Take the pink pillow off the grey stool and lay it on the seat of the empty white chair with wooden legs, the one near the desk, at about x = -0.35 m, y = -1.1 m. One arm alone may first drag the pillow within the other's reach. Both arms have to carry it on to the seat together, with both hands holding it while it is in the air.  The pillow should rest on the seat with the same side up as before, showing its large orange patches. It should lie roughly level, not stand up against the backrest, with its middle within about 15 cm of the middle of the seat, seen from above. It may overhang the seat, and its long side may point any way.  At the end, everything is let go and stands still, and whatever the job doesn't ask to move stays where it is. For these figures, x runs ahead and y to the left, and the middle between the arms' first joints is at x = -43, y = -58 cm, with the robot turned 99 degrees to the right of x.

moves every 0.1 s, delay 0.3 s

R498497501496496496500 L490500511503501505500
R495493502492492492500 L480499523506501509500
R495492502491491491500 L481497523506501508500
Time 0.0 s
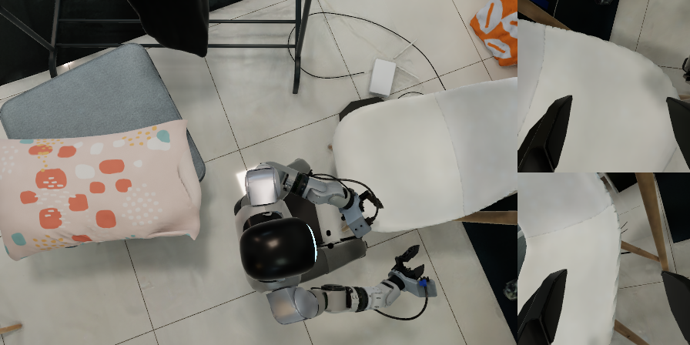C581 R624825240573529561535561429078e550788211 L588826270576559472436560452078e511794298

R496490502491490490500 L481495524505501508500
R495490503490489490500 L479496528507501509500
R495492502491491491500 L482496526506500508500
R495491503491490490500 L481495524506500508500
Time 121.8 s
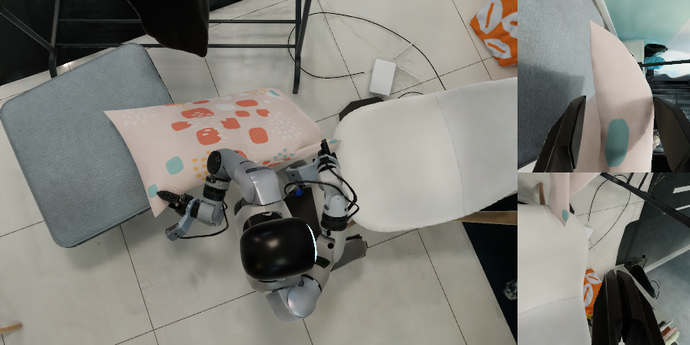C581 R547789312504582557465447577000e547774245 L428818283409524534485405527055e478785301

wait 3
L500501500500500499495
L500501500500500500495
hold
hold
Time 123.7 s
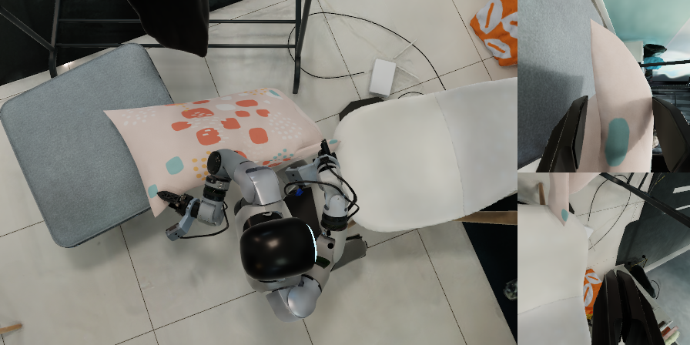C581 R547789312504582557465447577000e547774245 L428818283409524534485405526051e478785301

hold
hold
L500500500500500500490
hold
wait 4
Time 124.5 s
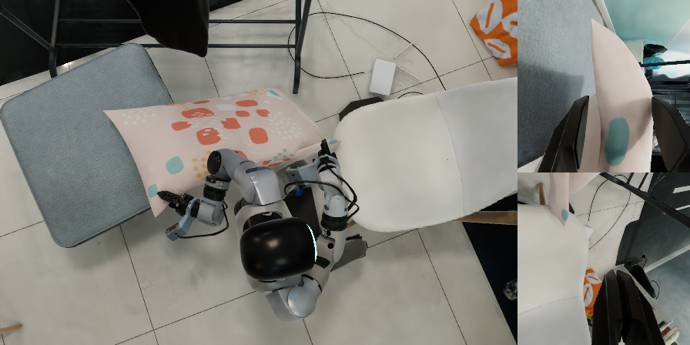C581 R547789312504582557465447577000e547774245 L428818283409524534485405526050e478785301

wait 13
L500500499500499499490
L500500500500498498490
L500500499500498497490
L500501499500497497490e507504502
L500501499500498497490e509506502
L499499500500498498490
L499500500500498497490
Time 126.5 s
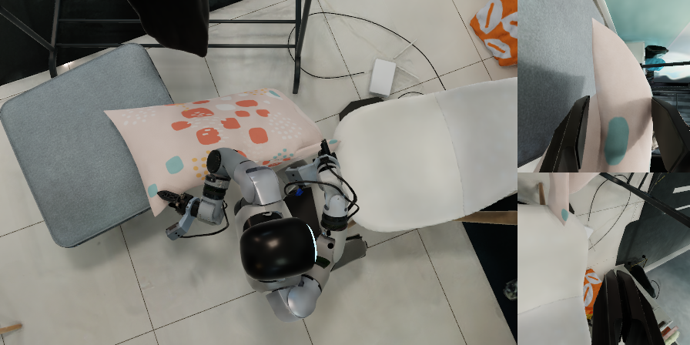C581 R547789312504582557465447577000e547774245 L428818283409526533482405526049e478785302

hold
hold
hold
hold
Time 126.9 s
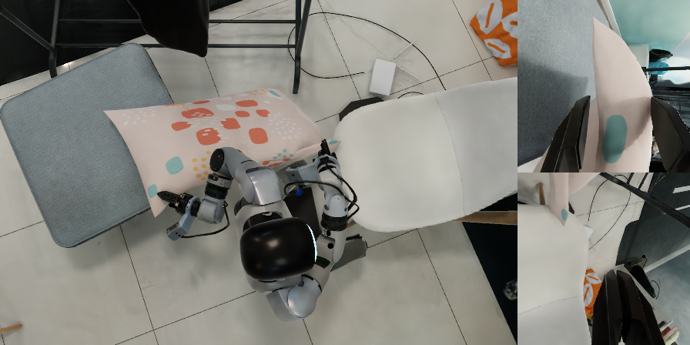C581 R547789312504582557465447577000e547774245 L428818283409528531480406526048e480785303

L500500501500500498490
L500500500500500497490
L501500500499499496490
L501500500499499496490
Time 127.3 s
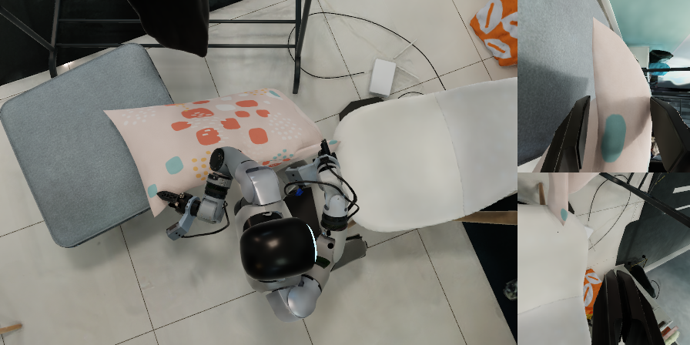C581 R547789312504582557465447577000e547774245 L428818283409529530479406526048e480785303

L501500500499499496490e505502502
L501501499499500496490e505503500
L501500500499500497490
L501500500498499497490
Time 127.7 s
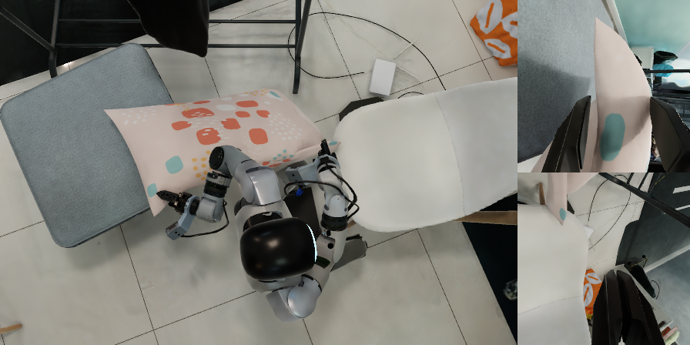C581 R547789312504582557465447577000e547774245 L428818283410533529475407527047e480785304

hold
hold
L502501499
L501501499
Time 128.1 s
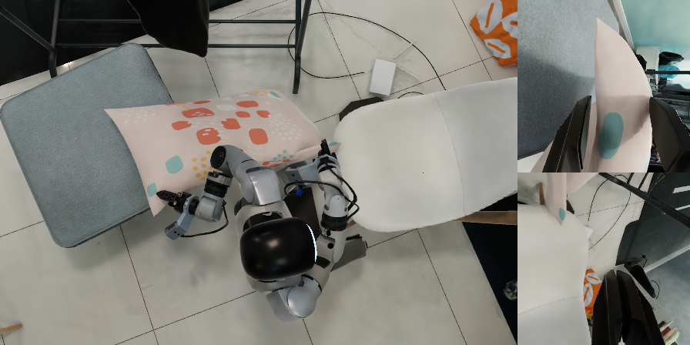C581 R547789312504582557465447577000e547774245 L428818283411535528472408528046e480785304

L501501499
L501501499
hold
hold
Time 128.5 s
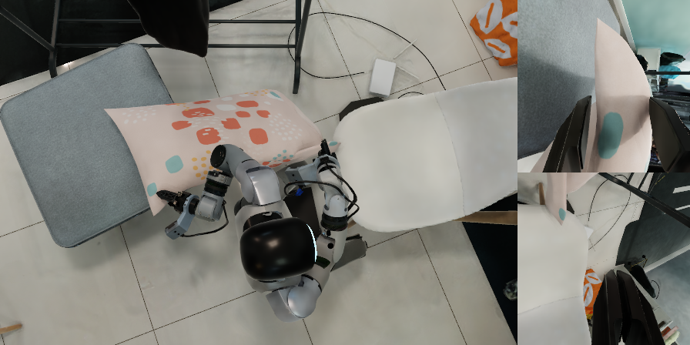C581 R547789312504582557465447577000e547774245 L428818283411536528472408528046e480785304

L501501499500500499514
hold
L500499501501501501496
L498496503502501502488
L498497503502501502492
L498498503
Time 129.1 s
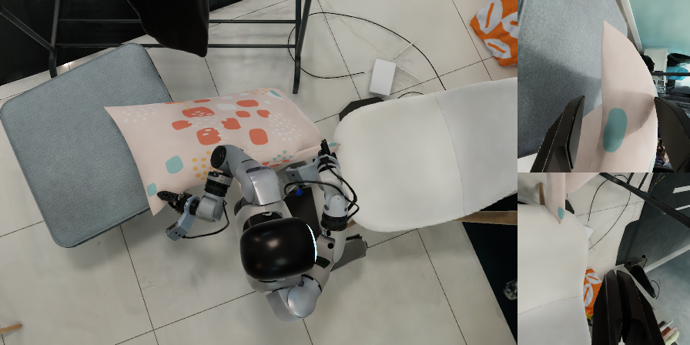C581 R547789312504582557465447577000e547774245 L429819282412539527469410530054e481785304

L498499502
hold
L499499500500500500510
L500499499500499500510
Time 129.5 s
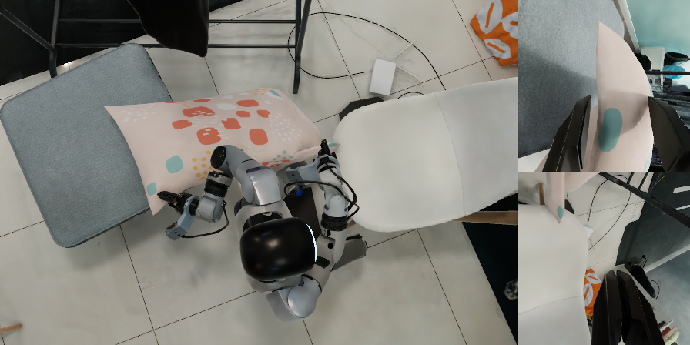C581 R547789312504582557465447577000e547774245 L429818282412538528470409529046e481785304

L500499499500499500506
hold
hold
hold
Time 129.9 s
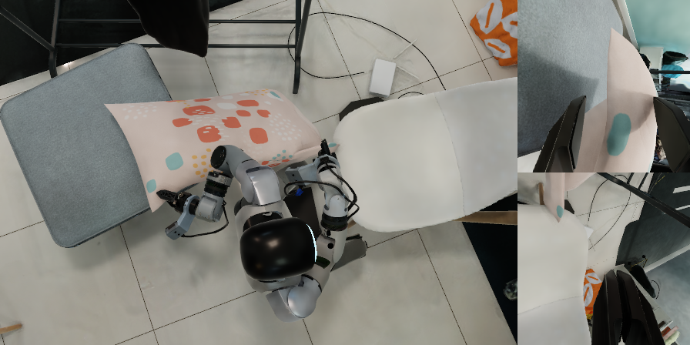C581 R547789312504582557465447577000e547774245 L429818283412537529471409528055e481785304

L500501499500500500511
L500501500500500500511
L500500500500500500507
hold
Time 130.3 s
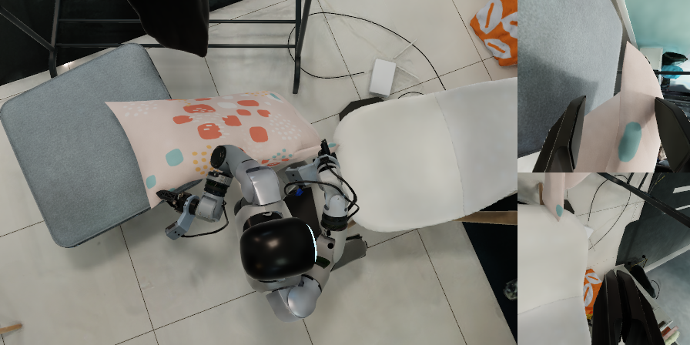C581 R547789312504582557465447577000e547774245 L429818282412537528470409528059e480785304

hold
hold
L500500501500500500512
L500500500500500500512
L500500500500500500507
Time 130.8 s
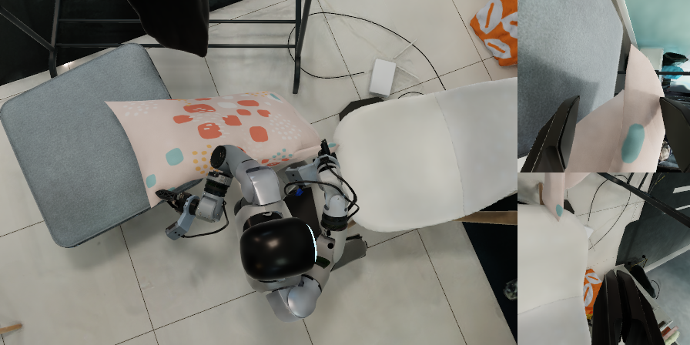C581 R547789312504582557465447577000e547774245 L429818282412537528470409528066e480785304

hold
hold
hold
hold
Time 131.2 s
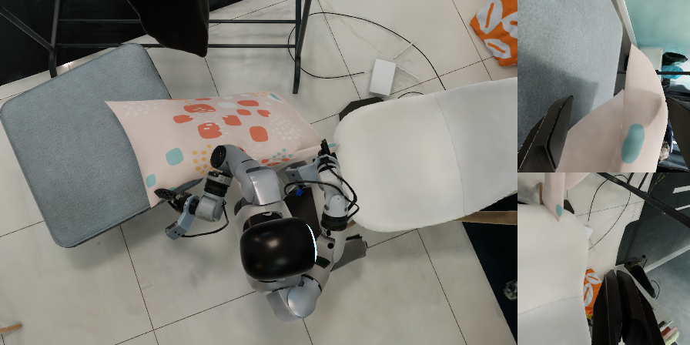C581 R547789312504582557465447577000e547774245 L429818282412537528470409528077e481785305

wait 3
L501498504499501499500
L502496507497502498500
L503495510496502496500
L504495510496502495500
L505495511497503495500
L505496510496503495500
L505495511496503495500
